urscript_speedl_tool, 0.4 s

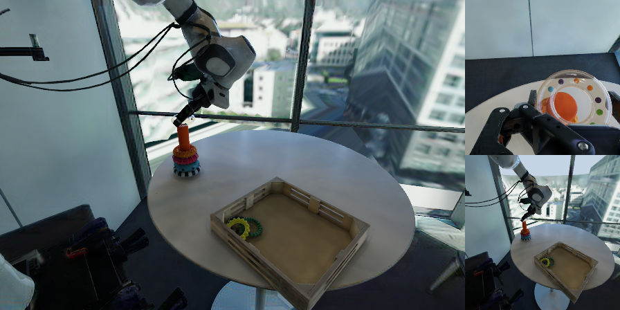R -184 276 786, -68 70 22, 28 -3 96, 84. Camera 486, 0 47 88, 100 0 0

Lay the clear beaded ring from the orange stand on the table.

speedl(in_tool([-0.004, -0.001, 0.004, 0.00, 0.00, 0.00]), a=5)
rq_move(128)
